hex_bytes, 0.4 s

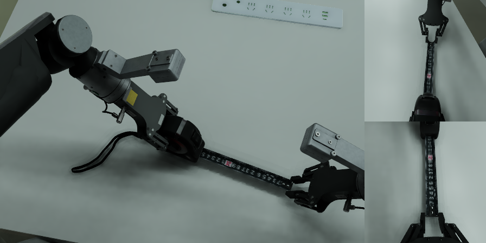R 204 796 326, -58 77 26, 41 0 91, 22. L -15 762 418, 64 74 -19, -28 0 -96, 43. Camera 821, 0 86 50, 100 0 0

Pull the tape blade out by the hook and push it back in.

A1E7FF9D3800800800FE37FF7FC7FE8008008009A4
